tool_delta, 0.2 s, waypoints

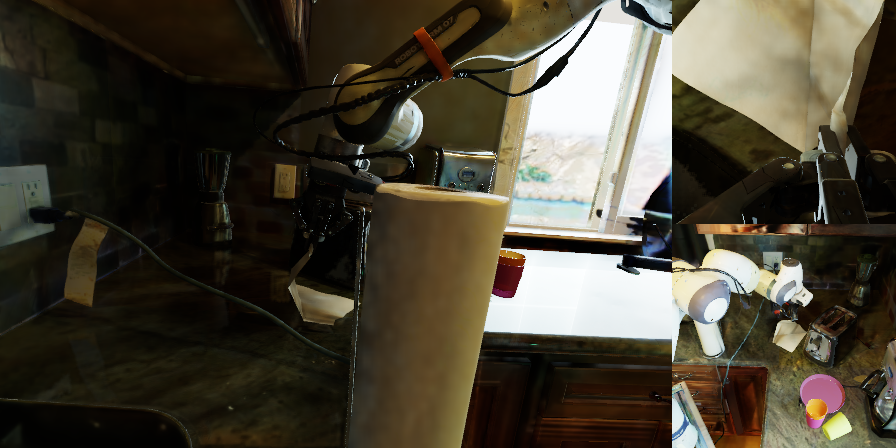R -37 181 642, -21 98 3, -96 -20 -21, 9. Camera 302, 2 20 98, 100 -8 0

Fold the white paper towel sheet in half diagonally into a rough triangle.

R509458494502497496491
